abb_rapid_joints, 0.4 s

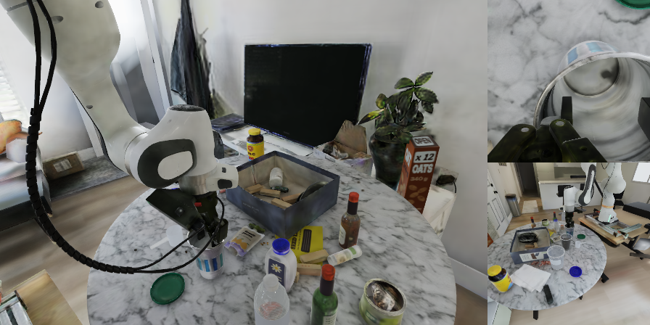R joints -6 13 3 -149 1 164 -1, 431 -12 107, 0 1 -100, 4 100 1, 54. Camera 136 -418 574, 66 59 -46, 64 -77 -7
MoveAbsJ [-5.6,13.1,3.5,-149.2,0.6,163.8,-1.0], vmax, fine, tool0;
g_MoveTo 54.0;

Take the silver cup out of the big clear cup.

MoveAbsJ [-4.9,14.8,2.3,-147.6,-1.4,164.0,0.3], vmax, fine, tool0;
g_MoveTo 55.5;
